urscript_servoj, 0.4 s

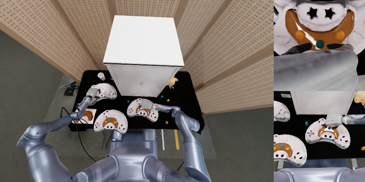R joints 62 -99 -26 -39 -105 69 10, 385 -115 57, 1 4 -100, 19 98 4, 35, tips 5 99 113, -7 130 139, -14 88 86, -30 82 72, -47 87 67. L joints -44 -76 -2 -69 50 35 11, 496 354 94, -3 -20 -98, 100 6 -4, 34, tips -14 105 116, -4 133 140, 8 84 88, 24 83 75, 41 91 65. Camera 222 -24 901, 37 -1 -93, 0 -100 2
servoj([1.0795, -1.7303, -0.4619, -0.6844, -1.8409, 1.2088, 0.1766]) # right
rq_move(163) # right
set_thumb([0.005, 0.099, 0.113]) # right
set_index([-0.007, 0.130, 0.139]) # right
set_middle([-0.014, 0.088, 0.086]) # right
set_ring([-0.030, 0.082, 0.072]) # right
set_little([-0.047, 0.087, 0.067]) # right
servoj([-0.7607, -1.3317, -0.0360, -1.2097, 0.8721, 0.6163, 0.1879]) # left
rq_move(163) # left
set_thumb([-0.014, 0.105, 0.116]) # left
set_index([-0.004, 0.133, 0.140]) # left
set_middle([0.008, 0.084, 0.088]) # left
set_ring([0.024, 0.083, 0.075]) # left
set_little([0.041, 0.091, 0.065]) # left

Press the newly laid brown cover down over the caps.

servoj([1.0795, -1.7196, -0.4572, -0.7474, -1.8278, 1.1940, 0.1235]) # right
rq_move(146) # right
rq_move(148) # left
set_thumb([-0.014, 0.105, 0.115]) # left
set_index([-0.004, 0.132, 0.140]) # left
